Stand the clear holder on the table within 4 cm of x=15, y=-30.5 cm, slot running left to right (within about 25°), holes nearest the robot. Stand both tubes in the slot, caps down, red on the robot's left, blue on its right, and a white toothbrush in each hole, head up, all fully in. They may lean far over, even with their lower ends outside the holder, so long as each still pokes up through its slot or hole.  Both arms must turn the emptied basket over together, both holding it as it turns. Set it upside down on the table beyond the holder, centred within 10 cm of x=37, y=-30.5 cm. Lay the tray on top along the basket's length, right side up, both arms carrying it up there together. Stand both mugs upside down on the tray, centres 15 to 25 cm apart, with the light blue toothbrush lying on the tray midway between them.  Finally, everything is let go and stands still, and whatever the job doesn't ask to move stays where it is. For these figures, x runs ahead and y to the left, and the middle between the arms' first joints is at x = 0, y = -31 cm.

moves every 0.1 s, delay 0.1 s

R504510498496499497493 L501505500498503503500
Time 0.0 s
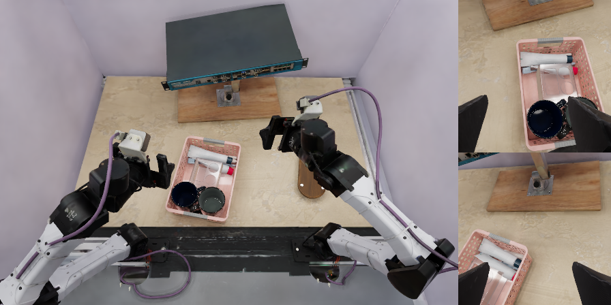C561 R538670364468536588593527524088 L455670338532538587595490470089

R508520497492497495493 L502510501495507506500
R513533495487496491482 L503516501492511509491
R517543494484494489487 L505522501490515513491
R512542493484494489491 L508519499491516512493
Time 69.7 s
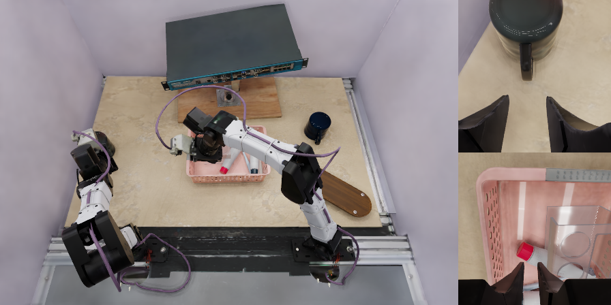C561 R488716362471595509494489599006 L392723362463558572589500546042

R500505509503503499500
R500504506502502499500
R500504503
R500505501
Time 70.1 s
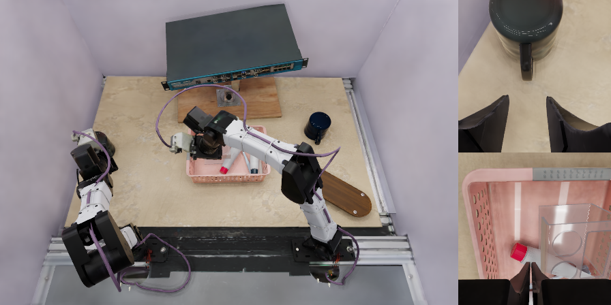C561 R488716364471595513496486599000 L392723362463558572589500546042

R500505499
R500505499
R500505498
R500515498
R500525498
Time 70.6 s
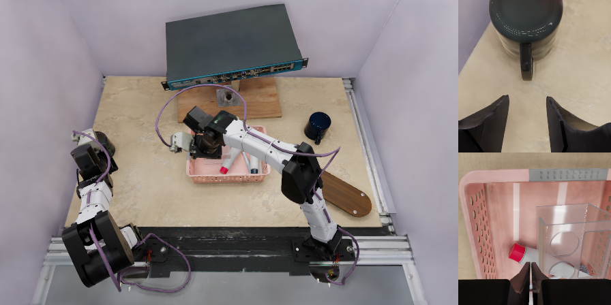C561 R488716365471595514497485599000 L392723362463558572589500546042

R500535498
R499536500
R495535503
R494535504
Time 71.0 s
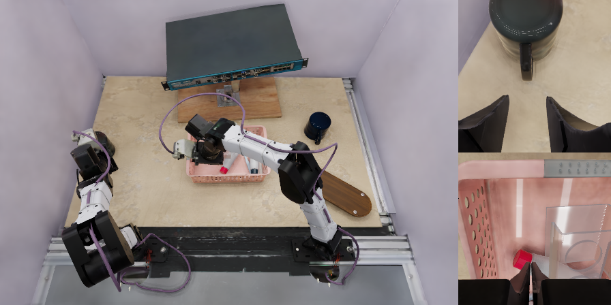C561 R490726363474596512496487599000 L392723362463558572589500546042

R493534505
R494533504
R495523504
R495513504
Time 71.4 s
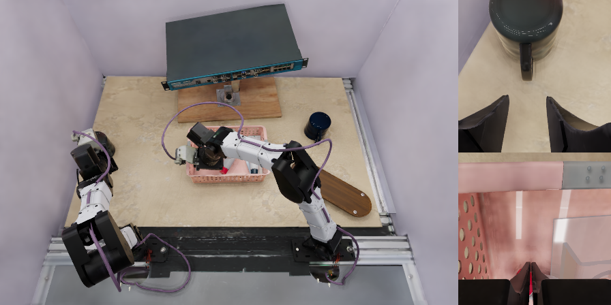C561 R490736363474596512497487599000 L392723362463558572589500546042

R496505503
R497502503
R506503501
R515503501
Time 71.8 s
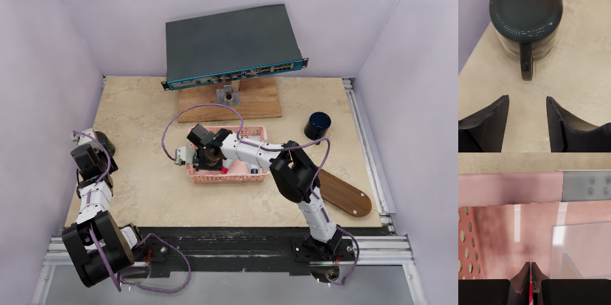C561 R489737364472595513497485599000 L392723362463558572589500546042

R522503500
R524495502
R524489502
R525489502
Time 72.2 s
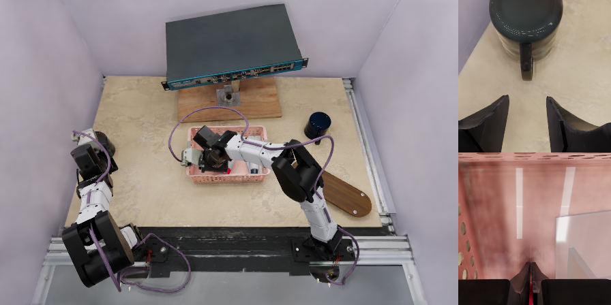C561 R495741364474596513498487599000 L392723362463558572589500546042

R524489501
R522489501501497502500
R521489500501497503500
R520488501501497503500
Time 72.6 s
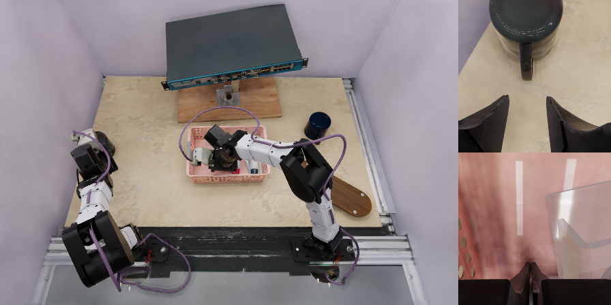C561 R504741364475596513499487599000 L392723362463558572589500546042

R511488500501497503500
R503488500501497503500
R496488499501496504500
R495488498501496504500
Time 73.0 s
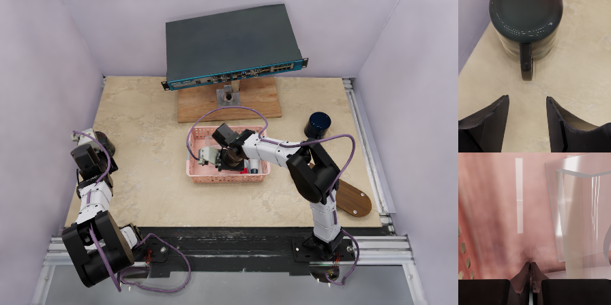C561 R509741365476596513500487599000 L392723362463558572589500546042

R494476498501497504500
R492464498500497504500
R490444498500497503500
R487429499500497503500
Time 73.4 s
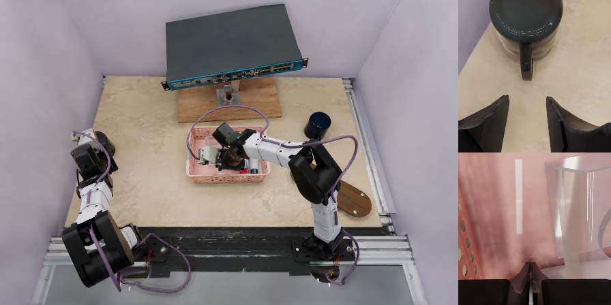C561 R508738365475596513499487599000 L392723362463558572589500546042

R480427510495498505540
R478434517488498505540
R482457513486498503540
R493488505484498499537
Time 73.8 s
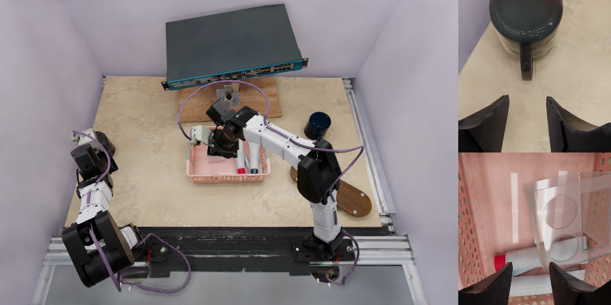C561 R499714373466593515500484599040 L392723362463558572589500546042

R507510489483497495532
R505509486485496495519
R498499493490497499500
R494494498492497501500
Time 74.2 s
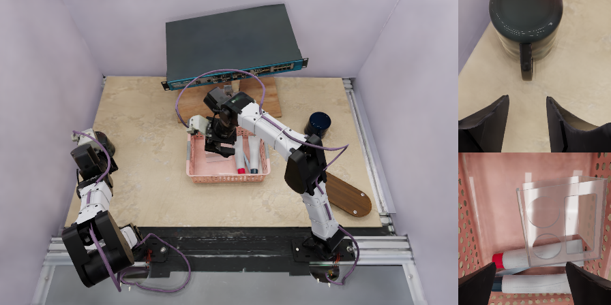C561 R499714375469595504499495600074 L392722362463558572589500546042

R496496498493498501500
R498499496494498500500
R500502493494498500500
R500502493495498500500
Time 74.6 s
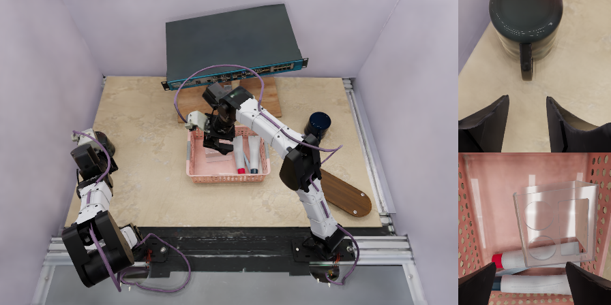C561 R498712376468595501499498600074 L392722362463558572589500546042

R498501495496498501500
R498501496497498501500
R498501497498498501500
R499500498
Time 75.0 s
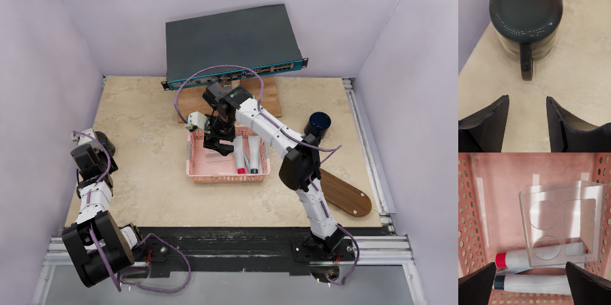C561 R498713375468595499498501600074 L392722362463558572589500546042

hold
hold
hold
hold
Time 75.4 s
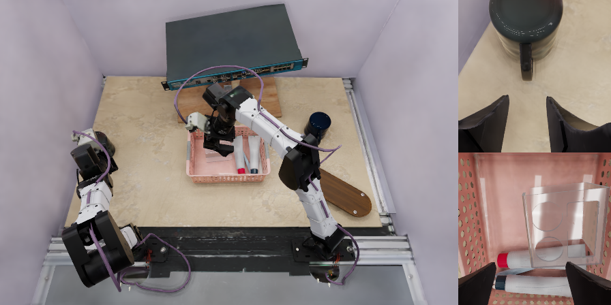C561 R498713374467594497497502600074 L392722362463558572589500546042

R494511507500497500500 L509499496500505499500
R488521514500494500500 L517498493501510498500
R486532516500493499500 L531496487502517496500
R489539513499494499500 L543499481502523494500
R495527506500496499500 L538510481498520494500
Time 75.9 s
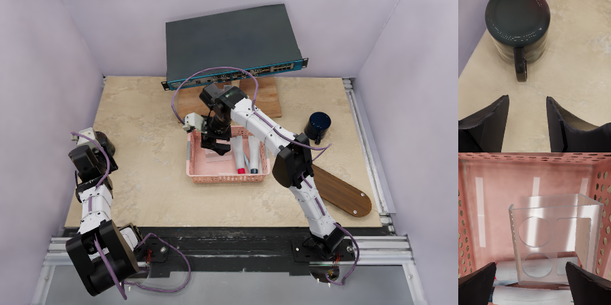C561 R495719378468595495493502600074 L395717361468554578592497540042

R495521505502497501500 L544517479496523492500
R497522503 L547519478495525492500
R499520501 L540520479495521492500
R498510501 L544515478496523493500
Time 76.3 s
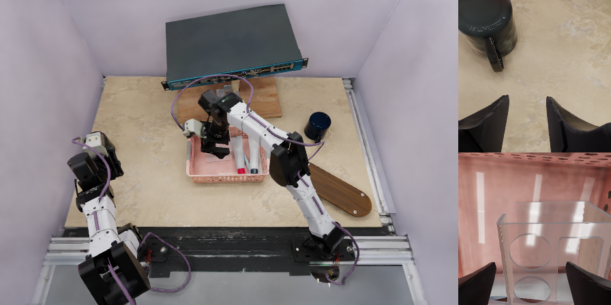C561 R494728378470595493490504599074 L404715358484552584597493522042

R496498503503500503500 L547514478497525492500
R497496502502500503500 L541516480496521493500
R499497500 L545516477496523492500
R500497499 L548514476496525491500
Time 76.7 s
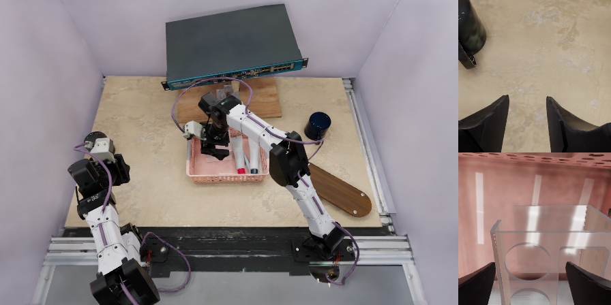C561 R494730379469595494490503599074 L413713354501549587600491504042

R501496499 L541516479496521492500
R500492501 L544515477496523491500
R499490502 L548513476497526491500
R499490502 L541513479497522492500
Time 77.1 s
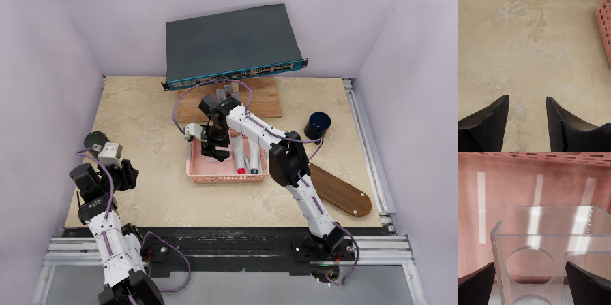C561 R494731378469595493490504599074 L423712350518548586598488486042

R499492501502500501461 L545511477497524491500
R499497500501500500461 L548509476498526491500
R500502499500500499473 L542509479498522492500
R501504499499500499486 L546506477499524491500
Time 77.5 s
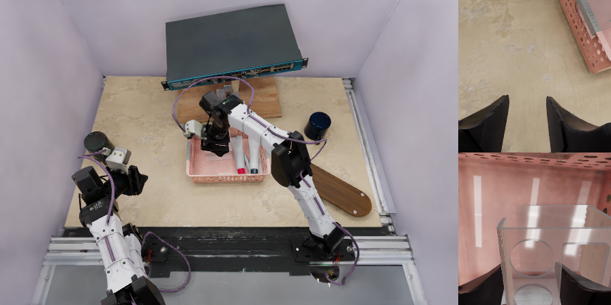C561 R493728379467594495490502599050 L432712346535546582594485468042

R501503499499500499486 L549505475499526491500
R501503499499500499486 L541506478498522491500
R501503499 L545506475498524491500
R501503499 L546505474498525491500
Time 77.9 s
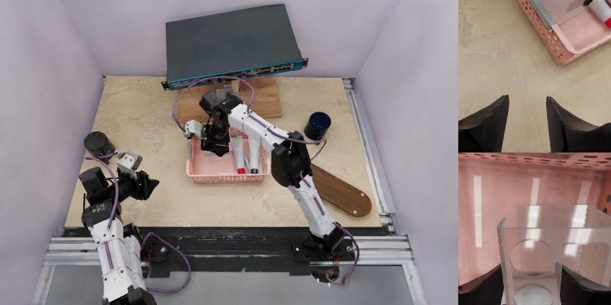C561 R493728379467594495490502599051 L442711342552542574585483451042

R501503499 L540506477498521492500
R496500491500504499490 L542506474497523491500
R492498483500508499490 L542506474497523490500
R492483481501508501490 L542506474497523491500
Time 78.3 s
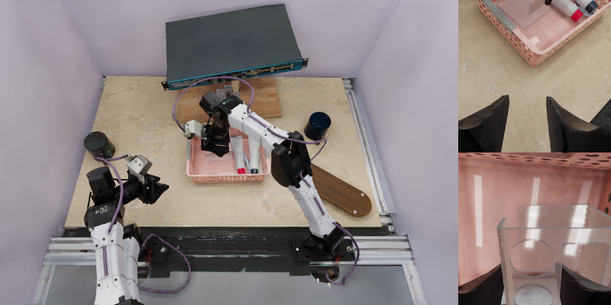C561 R494728379467594495491502600051 L452709338567538564573482434042

R493468482503507502490 L538505476497521491500
R493466487504505503490 L525504483497513493500
R496455492506504504490 L515506488496508494500
R500449493507504504490 L509507491495505496500
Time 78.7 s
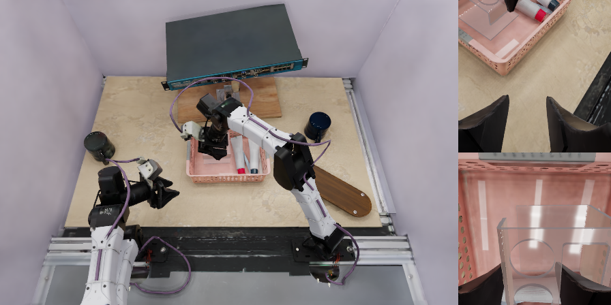C561 R492724374465594496495502600051 L461708333579534552560480422042

R501446493507503504490 L507509492495504496500
R501442489507502505490 L506510491494504497500
R500438487508502506490 L506510491494504497500
R500437486509502507490 L506509492495504497500
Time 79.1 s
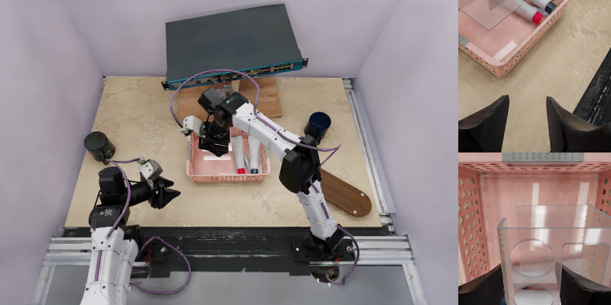C561 R493713372463593499497499600051 L462708333579533551559479422042

R503449475507502505490 L504507493496503498500
R506463466505502502490 L503505496497502499500
R509478458502502500490 L501502498
R511490455500503498490
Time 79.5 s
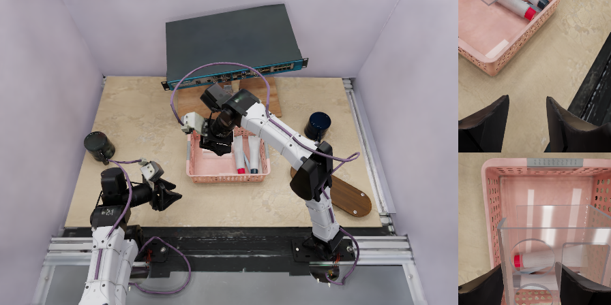C561 R495700363459591503497495600051 L463710331582533547556475421042

R510495458500504497490
R509496461501505498490
R507494462502504499490
R508493461502504499490
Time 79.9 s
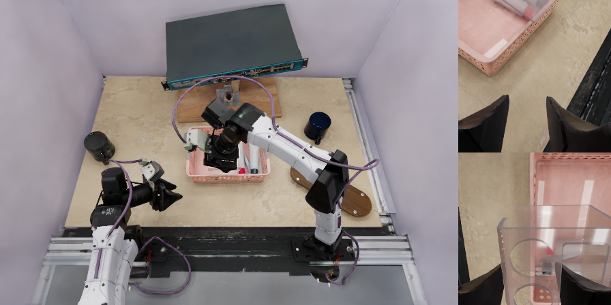C561 R499699348464593499497500600051 L463710331582533547555475421042

R507493462502505499490
R507498462501505499490
R508505462501505499490
R508509464501505499490
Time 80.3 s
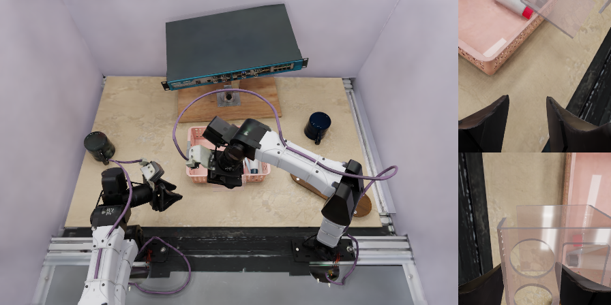C561 R503698334467594497497502600051 L464710331582533547555474421042

R503520473502505500490
R498529483503505501490
R494537490504505502490
R491542494504504503490
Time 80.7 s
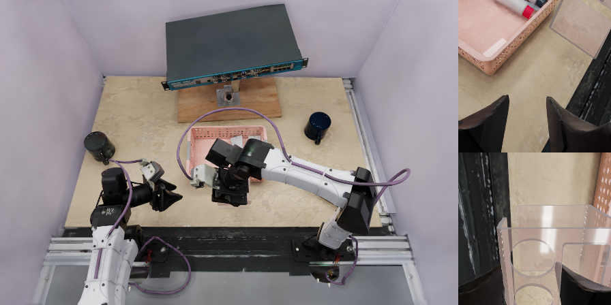C561 R507706323471595494498505600051 L464710331582533547555474421042

R488541496505503504490
R486534498506503506490
R485529501506503506490
R486526503506503507490
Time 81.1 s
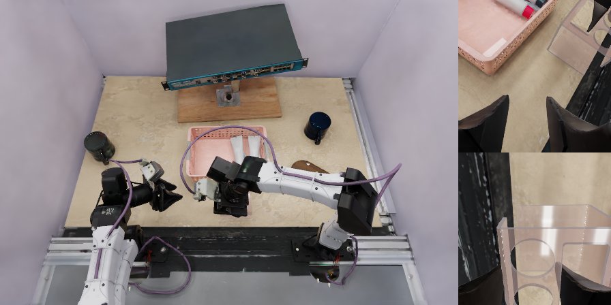C561 R508720319473596494500506600051 L464710331582533547555474421042

R487524505505502506490
R488524506505502505490
R488516506505502504490
R489510506505502503490
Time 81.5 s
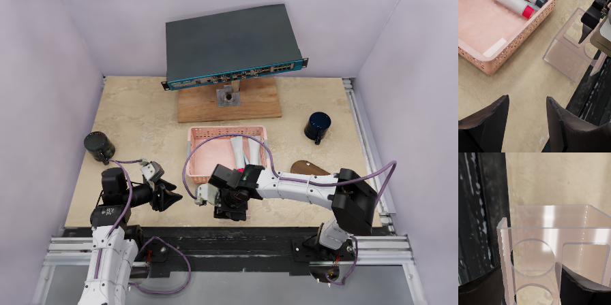C561 R508727319470595496500505600051 L464710331582533547555474421042

R491506505504502502490
R493506504503501501490
R495507503
R496507503
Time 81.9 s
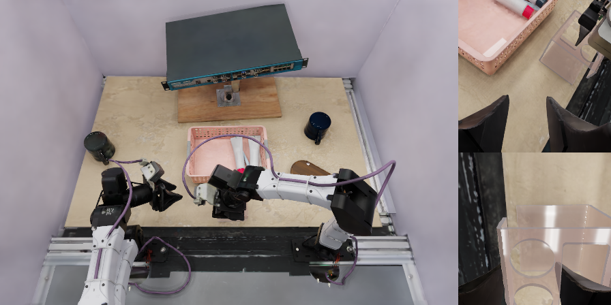C561 R506727319467594497500503600051 L463710331582533547555475421042

R497506502502501499523
R499505501501501499523
R500503501501501500520
R501502500
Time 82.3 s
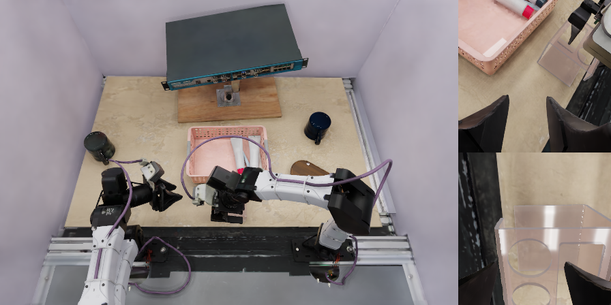C561 R505729320467594499501501600072 L463710331582533547555475421042

R502502499
R502500499
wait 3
R503486499
R506472499
R509458504500503500500
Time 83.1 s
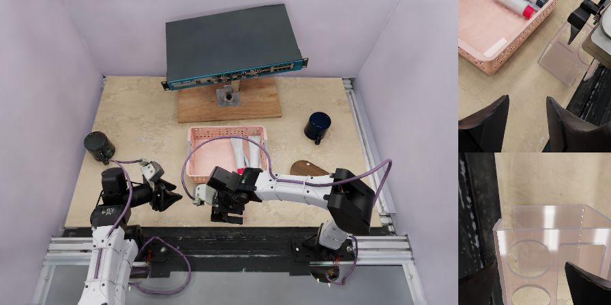C561 R506729320468595499501501600072 L463710331582534547556475421042

R507444510501507502500
R505447512502508503500
R508462520502514502500
R513478526501520501500
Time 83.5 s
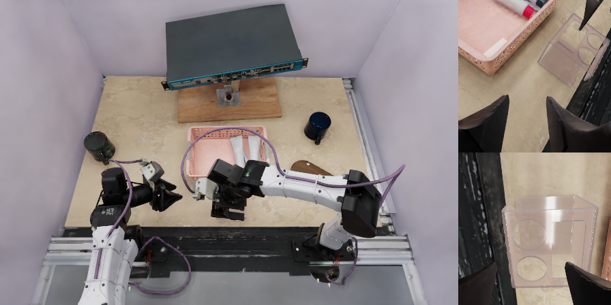C561 R506718321467594501505501600072 L463710331582534547556475421042

R514486533501526500495
R511486537502528502495
R508485538503529503494
R506485539503529504500
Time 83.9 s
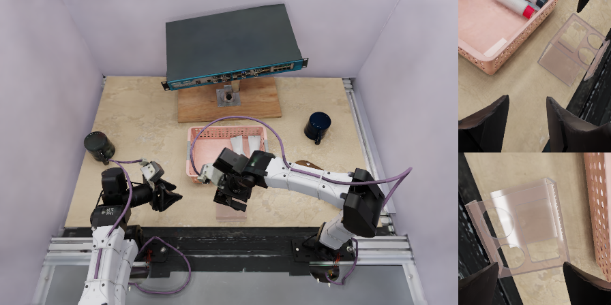C561 R511717328470595507527501596068 L463710331582533547556475421042

R504485540504530504500
R503486541504530504500
R503487541504530504500
R503489542504530504500
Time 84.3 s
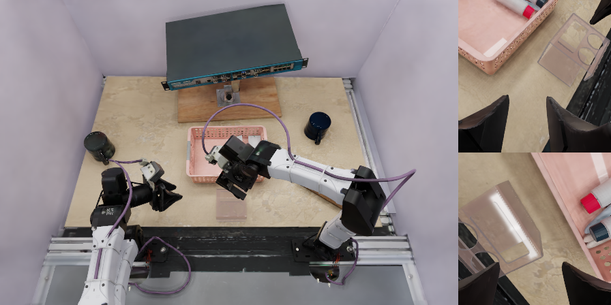C561 R514715337473595517552500586066 L463710331582533547556475421042

R504489543505530504494
R503488544505530504494
R503488544505530504493
R504487545505531504500
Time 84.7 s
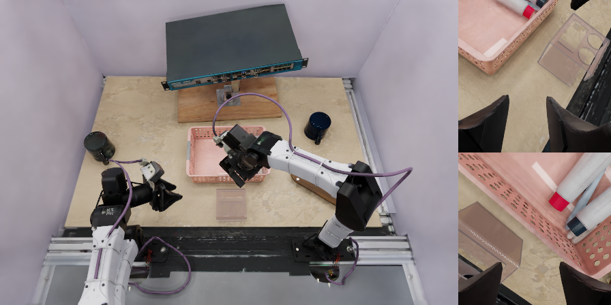C561 R516715347478594525573499568060 L463710331582533547556475421042

R506488544505531503500
R507488544505531502500
R508489543505531502500
R510489539504529501500
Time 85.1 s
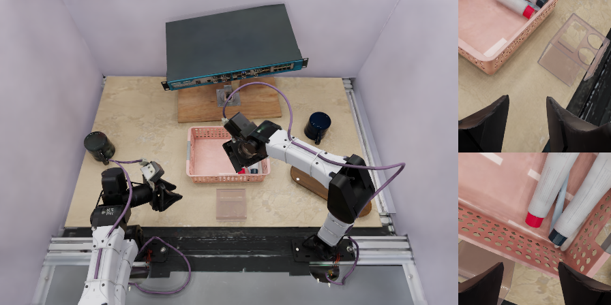C561 R517714358484593532589499545058 L463710331582533547556475421042

R510491530504523501500
R510490526503520500494
R509491523503518500494
R508490524503516500500
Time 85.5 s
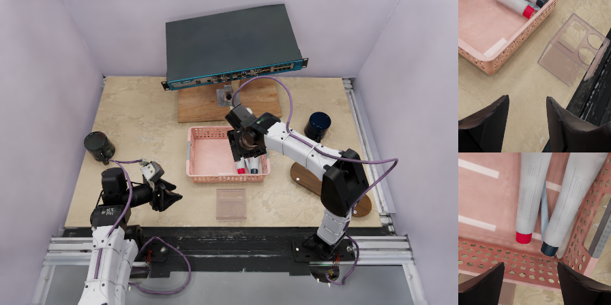C561 R519714365491593536597500526054 L463710331582533547556475421042

R509491522503515500500
R509491519503512500500
R508491518503511500500
R508491518503511499500
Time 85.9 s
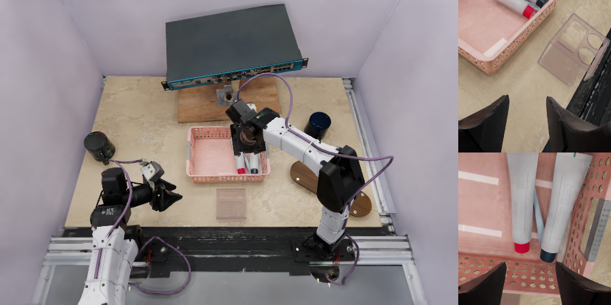C561 R520713369494592538599500515052 L463710331582533547556475421042

R507491519503511499500
R508492517503510499500
R508492514503508499500
R508492511502506499500
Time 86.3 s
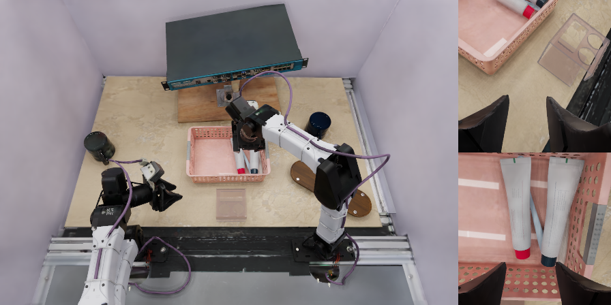C561 R520713371497592538600500507052 L463710331582533547556475421042

R506492510502504499500
R506492510502504499500
R505492510503503499500
R505492510503503499500
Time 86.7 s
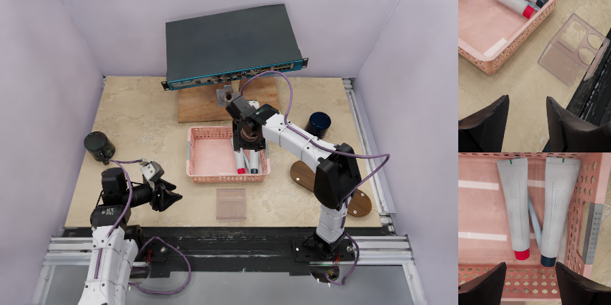C561 R520713372498592538600500505052 L463710331582533547556475421042

R505493509502503499500
R504495506
R503499502
hold
